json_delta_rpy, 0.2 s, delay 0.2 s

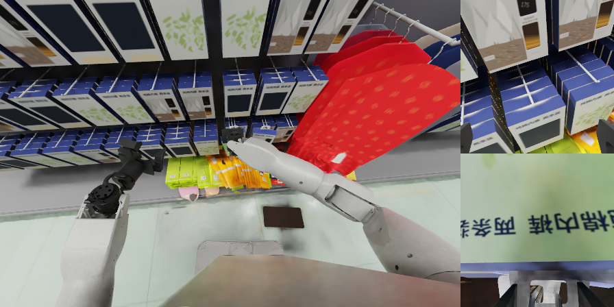R 664 49 501, 76 5 -64, -7 100 -1, 39. L 463 344 656, 95 -17 -25, -21 -96 -17, 89. Base. Camera 158 57 1099, 53 0 -85, 0 -100 0

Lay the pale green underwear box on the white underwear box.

{"right": {"position": {"x": -26.3, "y": 6.9, "z": 4.7}, "rotation": {"roll": 0.9, "pitch": 0.5, "yaw": 0.9}, "grip": 0.10}}
